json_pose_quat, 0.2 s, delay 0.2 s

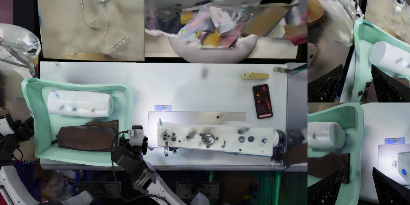R 290 73 141, 47 20 -86, 1 -98 -22, 67. L 348 525 139, 63 -5 -77, 23 -94 24, 65. Camera 462 -12 1098, -3 -1 -100, 1 -100 1
{"right": {"position": [0.290, 0.073, 0.141], "rotation": [0.107, -0.964, 0.021, -0.244], "gripper": 0.067}, "left": {"position": [0.348, 0.525, 0.139], "rotation": [0.078, 0.929, 0.150, 0.328], "gripper": 0.065}}

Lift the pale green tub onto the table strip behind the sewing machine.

{"right": {"position": [0.300, 0.081, 0.115], "rotation": [0.106, -0.964, 0.020, -0.243], "gripper": 0.066}, "left": {"position": [0.355, 0.522, 0.118], "rotation": [0.076, 0.929, 0.154, 0.329]}}
